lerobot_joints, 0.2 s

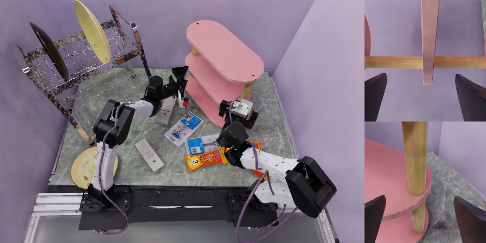R joints 39 70 26 57 67 -14, 322 -246 243, 88 -47 9, -47 -88 4, 87. L joints -26 128 82 46 34 91, 536 -30 194, 50 -87 0, 0 0 -100, 87. Camera -172 13 941, 52 -2 -85, -1 -100 2
{"right_j1.pos": 39.0, "right_j2.pos": 70.3, "right_j3.pos": 26.3, "right_j4.pos": 56.7, "right_j5.pos": 66.7, "right_j6.pos": -13.9, "right_grip.pos": 100, "left_j1.pos": -26.4, "left_j2.pos": 128.3, "left_j3.pos": 81.5, "left_j4.pos": 46.1, "left_j5.pos": 33.7, "left_j6.pos": 90.6, "left_grip.pos": 100}

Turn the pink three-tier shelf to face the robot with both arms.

{"right_j1.pos": 32.4, "right_j2.pos": 73.7, "right_j3.pos": 30.1, "right_j4.pos": 54.0, "right_j5.pos": 58.9, "right_j6.pos": -10.1, "right_grip.pos": 100, "left_j1.pos": -28.3, "left_j2.pos": 132.5, "left_j3.pos": 88.6, "left_j4.pos": 41.7, "left_j5.pos": 30.7, "left_j6.pos": 90.7, "left_grip.pos": 100}
